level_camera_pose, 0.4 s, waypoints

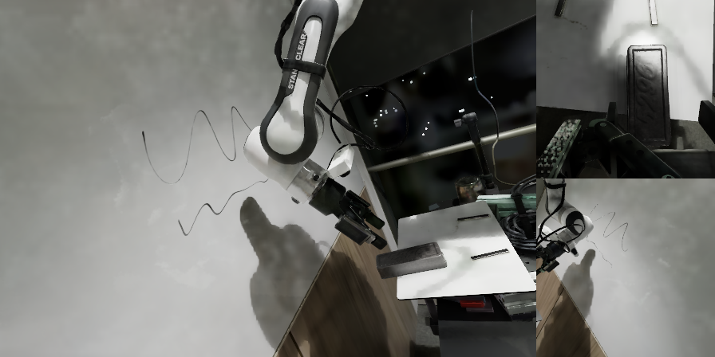R 120 304 512, 51 84 -20, -37 0 -93, 76. Camera 444, -9 18 98, 90 43 0
R530576378551584480463500407076

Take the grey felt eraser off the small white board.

R537594375550584480463500407076
